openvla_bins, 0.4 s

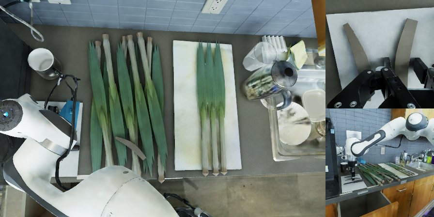R -376 72 808, -14 17 98, -8 98 -18, 41. Camera 998, 14 -18 -97

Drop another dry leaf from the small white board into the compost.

128 130 116 129 128 128 2
